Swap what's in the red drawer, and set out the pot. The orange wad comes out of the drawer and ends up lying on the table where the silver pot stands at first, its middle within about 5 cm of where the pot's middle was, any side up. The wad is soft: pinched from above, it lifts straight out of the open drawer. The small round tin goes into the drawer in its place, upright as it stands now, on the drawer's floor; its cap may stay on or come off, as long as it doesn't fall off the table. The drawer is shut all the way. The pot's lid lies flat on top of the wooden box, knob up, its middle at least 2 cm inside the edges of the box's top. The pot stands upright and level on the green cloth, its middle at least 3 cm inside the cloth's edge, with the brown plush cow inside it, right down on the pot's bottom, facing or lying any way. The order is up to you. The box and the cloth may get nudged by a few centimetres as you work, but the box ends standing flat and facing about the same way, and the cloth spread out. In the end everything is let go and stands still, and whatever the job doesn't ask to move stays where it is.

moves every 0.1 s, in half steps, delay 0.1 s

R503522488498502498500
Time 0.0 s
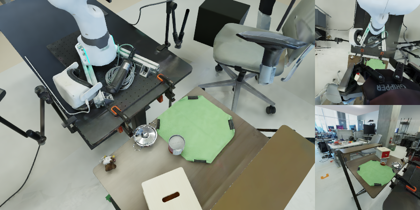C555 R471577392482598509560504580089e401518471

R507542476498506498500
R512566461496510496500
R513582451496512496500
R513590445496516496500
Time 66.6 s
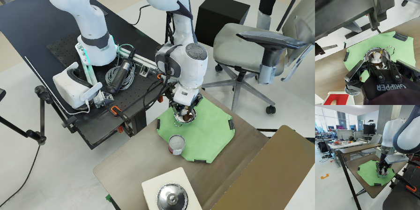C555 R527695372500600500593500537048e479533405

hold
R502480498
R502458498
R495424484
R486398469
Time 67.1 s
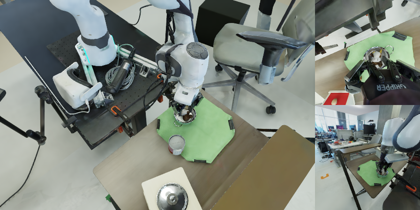C555 R527691371499600500593501537048e477531406

R471406448494500498500
R457424434490498495500
R448450429488496493500
R442474425488496495500
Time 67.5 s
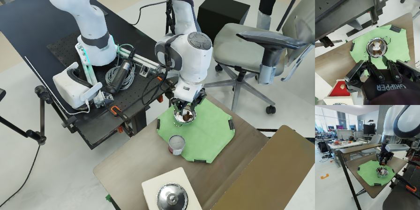C555 R525678362501600497594500535048e471524409

R444486419486494493500
R450492417482494493500
R454496414482494491500
R456500414482494491500
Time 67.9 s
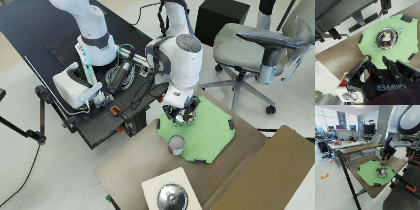C555 R519676351502600492594501534048e467523407

R458502416484492491500
R457506412482492491500
R459510408482492493500
R461514410482494493500
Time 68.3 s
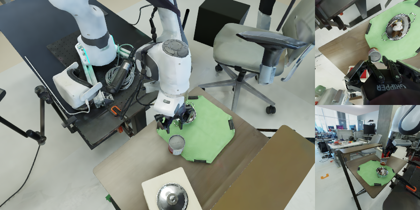C555 R512674338505599485594500534048e465523404

R463514406482494493500
R467514402482492493500
R469514400484492493500
R471516406484492493500
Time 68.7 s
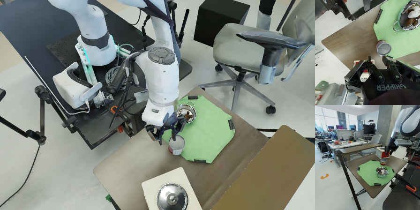C555 R505674325507597478594500534048e462525399

R478516417486492493500
R486516429486492493500
R493516442488492495500
R499516452490492495500
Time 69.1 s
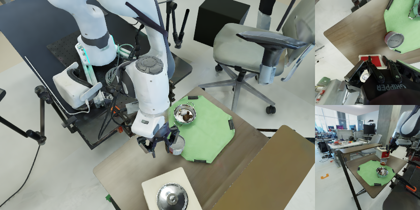C555 R500674315509596474594501534048e461527395

R502516464492492496500
R504516468492492496500
R502514470492494496500
R502514470492494496500
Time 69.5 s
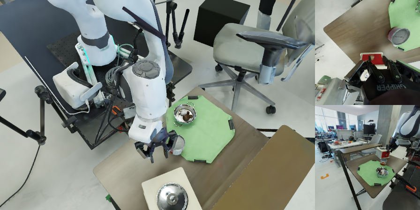C555 R499674311509595472594501534048e460528393

R500514470492492496500
R500514470492492496500
R499514472492492496500
R503514478492494496500
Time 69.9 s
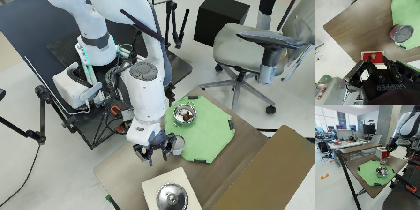C555 R498674308510595471594501534048e460529392

R505516482494494496500
R509516486494492496500
R509514486494492496500
R507514488494492496500
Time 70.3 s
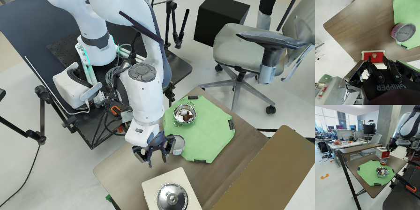C555 R498674308510595470594500534048e459529391

R507514488494494498500
R505514490496494498500
R504510492
R502504494
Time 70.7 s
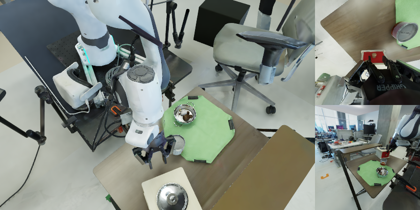C555 R498675307512594469593500536048e459530389

hold
hold
R502496502
R502496504
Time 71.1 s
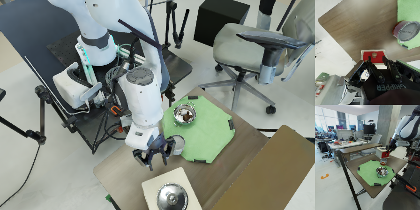C555 R498676306513594468593500537048e459531388

R500498504
R498498504
R498498504
R498498504
R498498504
R498498504
R498498504
R498498504
R498498504
R498498504
R498498504
R498498504
R502516496
R507536488
R509552480
R511562475
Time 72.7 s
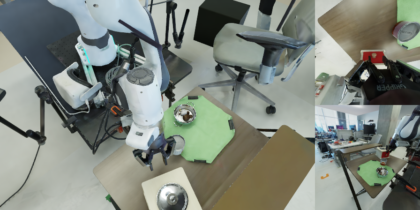C555 R498677306512594469593500537048e460532387

R516562467
R518556463
R518546465
R516540467
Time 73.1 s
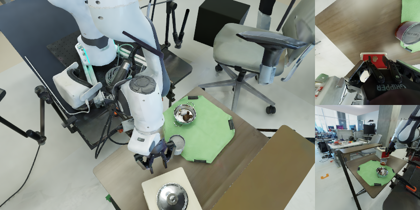C555 R499684305512595470593501538048e461536384

R516536469
R514534471
R514534471
R514534471
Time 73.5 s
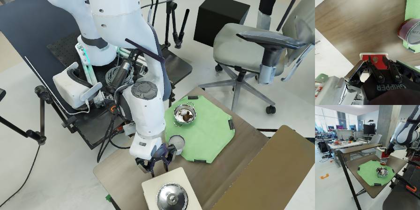C555 R500686303511595470593501538048e463539382

R513530473
R511526477
R509522478
R509518480498504496500
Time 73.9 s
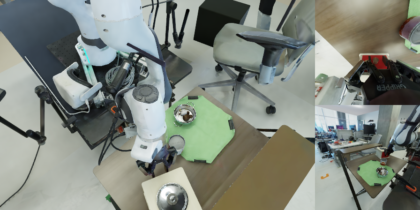C555 R500688302511595470592501538048e463541381

R509516480498504496500
R509516482498504496500
R507516484
R507514490
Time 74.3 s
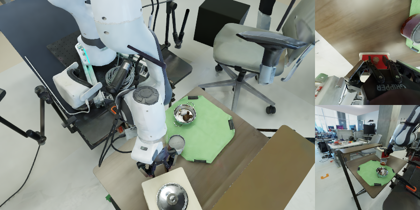C555 R500689301512594469593501538048e464542380

R504508494
R504502498
R502496500
R500494502
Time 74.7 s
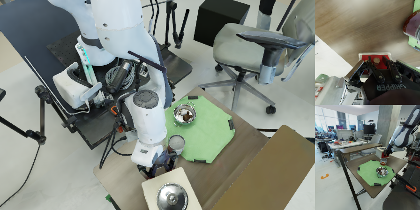C555 R501691300513594468593500537048e464544379

R500494504
R498496504
R498496504
R498496504
R498496504
R498496504
R498496504
R498496504
R498496504
R498496504
R498498506
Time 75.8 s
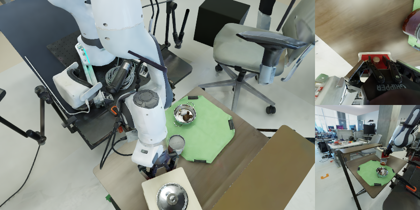C555 R501690299513594468593500537048e464544379

R498500506
R498500506
R498500504
hold
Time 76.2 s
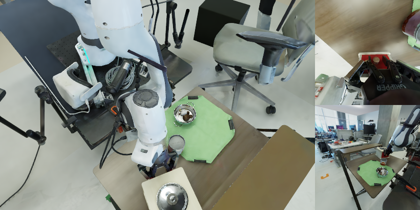C555 R501690300513594468593500536048e464544379

hold
hold
hold
R500500500500500500460
R500500500500500500460
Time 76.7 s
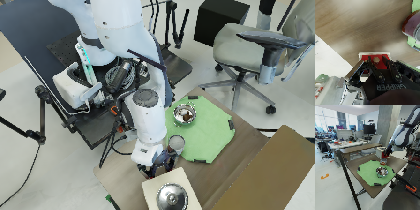C555 R501690300513594468593500536045e464544380

R500500500500500500460
R500500500500500500464
R500500500500500500473
R500500500500500500476
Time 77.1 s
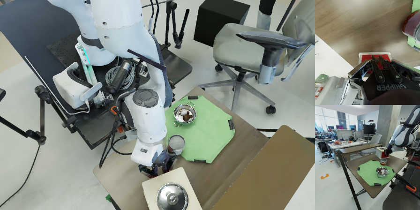C555 R501690300513594468593500536024e464543380

R500500500500500500476
R500500500500500500476
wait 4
R493502522
R484502541
R474502569
R468502582
R472502573
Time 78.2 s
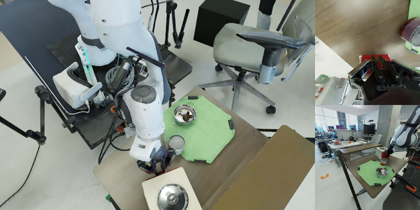C555 R499690305513594469593499537024e463542381

R474502567
R477502559
R479502551
R482502545
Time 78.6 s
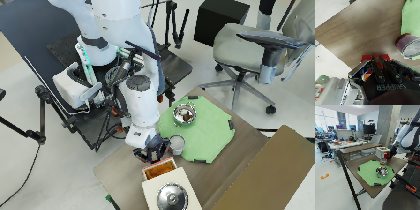C555 R495690315513594469593499537024e464538384

R486502535
R489502527
R491502524
R493502520
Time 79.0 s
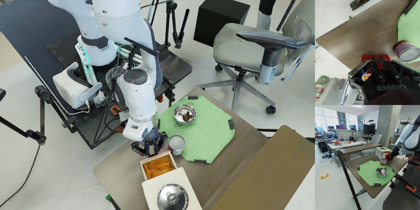C555 R493690320513594469593499537024e464537385

R493502520
R493502520
R493502518
R495502512
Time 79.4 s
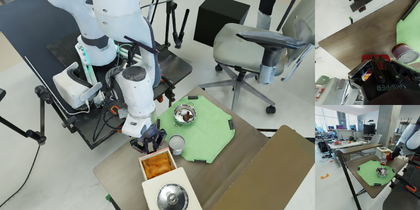C555 R492690322513594469593499537024e464536386

R498502506
hold
hold
hold
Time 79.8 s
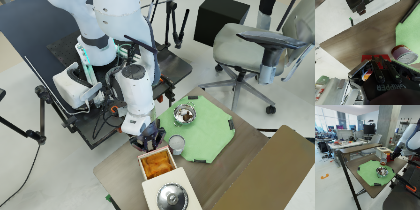C555 R492690324513594469593499536024e465536387

R500502496
R500502496
R502502494
R502502494
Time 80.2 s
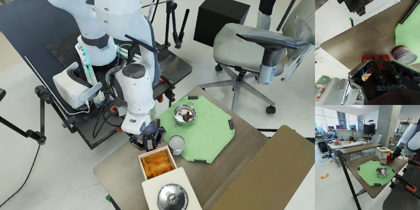C555 R492690324512594469593500536024e465536387

R502502494
R502502494
R502502494
R502502494
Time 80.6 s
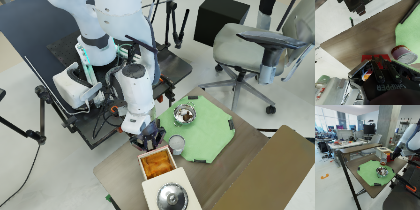C555 R492690324513594469593500536024e465536387

R502502494
R502502496
R500502496
R500502496
R500502496
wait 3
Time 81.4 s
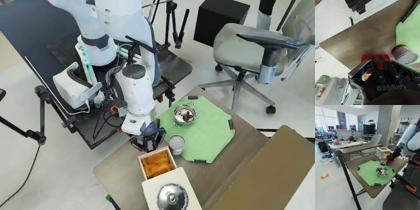C555 R492690323513594468593500536024e466537387

hold
hold
R498502502500500502518
R498502502500500500518
R498502502500500502518
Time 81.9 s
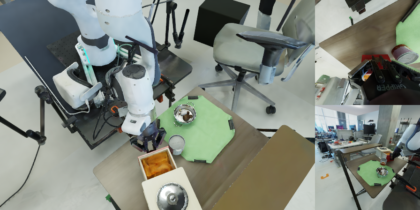C555 R492690323513594468593500536031e466537387

R500500502500500500511
hold
R502496498
R502496498
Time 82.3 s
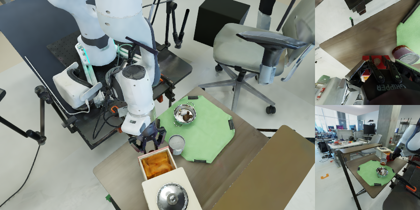C555 R492691323512594468593500536042e466537386

R502496500
R502496500
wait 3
R497478512506498502500
R493458524510498505500
R491418528518500507500
R488384531524500509500
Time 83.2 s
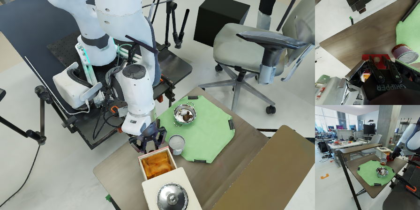C555 R492688323512595470593500536042e463533389

R496372504531498512505
R499372476537498514505
R499408452533498514511
R499448438527500511507
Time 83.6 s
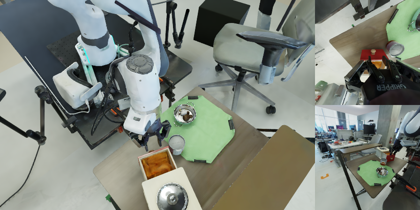C555 R494673322507598482593500536048e456524395

R503486446524500509505
R506512458520500507500
R508520464518500507500
R505522472514500505500
